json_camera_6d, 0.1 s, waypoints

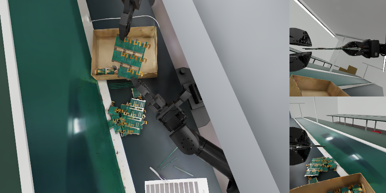R -86 -231 532, -28 93 25, 13 -22 97, 3. L -45 -71 563, -69 -72 -7, 13 -21 97, 11. Camera 766, 0 -20 -98
{"right": {"position": [-0.086, -0.231, 0.532], "rotation": [-0.952, -0.299, 0.057, 0.127, -0.219, 0.968], "gripper": 0.003}, "left": {"position": [-0.045, -0.071, 0.563], "rotation": [0.712, -0.661, -0.238, 0.127, -0.212, 0.969], "gripper": 0.011}}

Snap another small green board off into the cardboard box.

{"right": {"position": [-0.087, -0.231, 0.532], "rotation": [-0.952, -0.300, 0.057, 0.127, -0.219, 0.967], "gripper": 0.001}, "left": {"position": [-0.048, -0.072, 0.563], "rotation": [0.711, -0.661, -0.241, 0.130, -0.212, 0.968], "gripper": 0.000}}
